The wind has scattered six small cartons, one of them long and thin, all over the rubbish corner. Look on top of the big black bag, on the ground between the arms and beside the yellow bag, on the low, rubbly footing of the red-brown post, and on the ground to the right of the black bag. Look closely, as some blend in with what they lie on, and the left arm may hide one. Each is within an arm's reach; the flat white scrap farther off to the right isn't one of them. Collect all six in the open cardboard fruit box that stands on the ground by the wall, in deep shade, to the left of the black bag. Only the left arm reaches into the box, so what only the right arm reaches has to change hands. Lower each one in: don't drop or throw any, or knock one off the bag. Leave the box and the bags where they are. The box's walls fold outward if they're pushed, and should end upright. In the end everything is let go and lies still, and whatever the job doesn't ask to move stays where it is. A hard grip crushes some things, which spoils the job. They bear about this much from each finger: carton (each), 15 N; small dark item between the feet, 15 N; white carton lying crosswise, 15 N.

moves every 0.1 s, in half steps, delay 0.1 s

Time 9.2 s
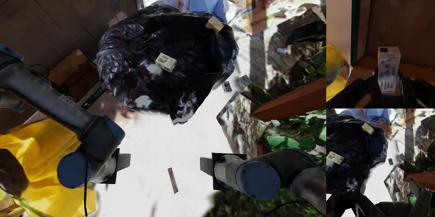C574 R594586321503589545600500494087 L322762345520597485551503586036

L497678508497528488500
L505640502498522490500
L508590499499514492500
L506542500498506496500
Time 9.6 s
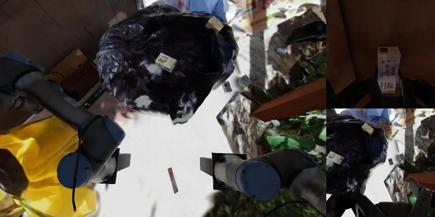C574 R594586321503589545600500494087 L322789346523595481564500577036

L502512499
hold
hold
hold
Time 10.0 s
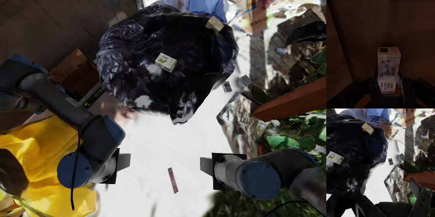C574 R594586321503589545600500494087 L322791345524595480564500577036

hold
L502502499500500500513
L502502499500500500513
L502502499500500500513
L502500499
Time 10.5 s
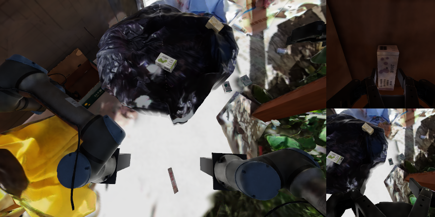C574 R594586321503589545600500494087 L322791345524595480564500577049

L503452501500504500500
L504404500502506499500
L508366499504522500500
L510366498505534502500
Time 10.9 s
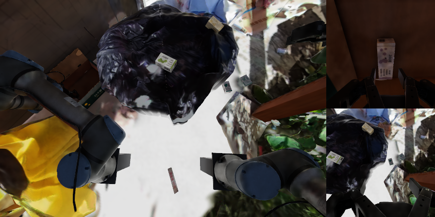C574 R594586321503589545600500494087 L323778345523595480567499574049

L520368496506544504500
L527370498506542504500
L540374492508544503500
L546378492507544501500
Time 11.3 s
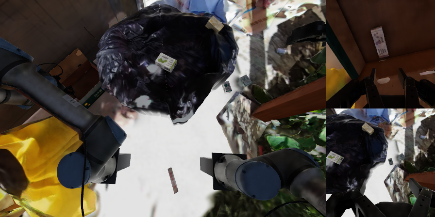C574 R594586321503589545600500494087 L328755344516596478585498553049

L559384486507544501500
L566388486506542504500
L577394482506544504500
L580398480508544503500
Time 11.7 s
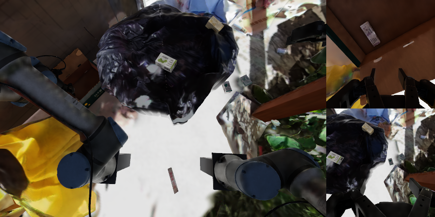C574 R594586321503589545600500494087 L340734341508597479596498528049

L588406477507544501507
L590410476507542501507
L593414475505544502507
L594414472508544503500
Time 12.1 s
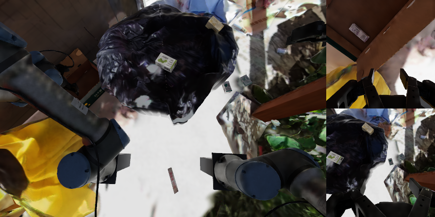C574 R594586321503589545600500494087 L357718336502598481600498500056

L596416471508544503500
L598418471508544503500
L599422472505544502500
L600422470506544504500
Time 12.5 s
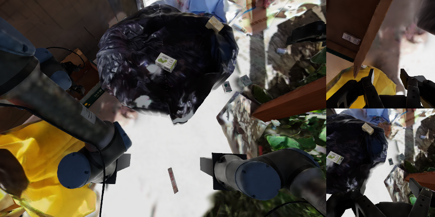C574 R594586321503589545600500494087 L375703331495599486596501472056

L600424470507542501500
L601424467507544501500
L602426469507544501500
L603424466506544504500
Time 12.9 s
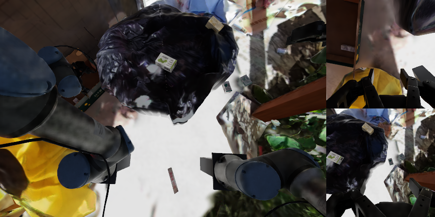C574 R594586321503589545600500494087 L396688324491599493583504444056

L603426466508542503500
L603426466507544501500
L603426466507544501500
L603426466505544502500
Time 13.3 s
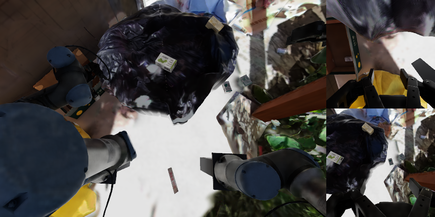C574 R594586321503589545600500494087 L412676319488599499567507426056

L602426465505544502500
L602428465505544502500
L602426465507544501500
L603426466508542503500
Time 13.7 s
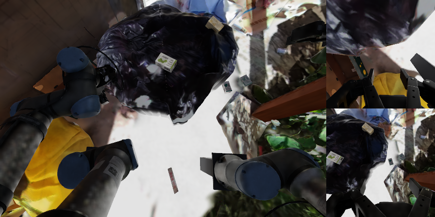C574 R594586321503589545600500494087 L431663312488599505544510411056

L601424467508544503500
L603424466508544503500
L600424465507544501500
L602424465507542501500
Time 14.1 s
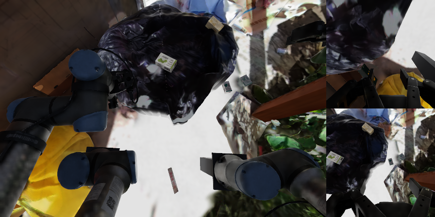C574 R594586321503589545600500494087 L450649306489598513518515403056

L600424465507544501500
L602424465507544501500
L602424465505544502500
L601424463505542502500
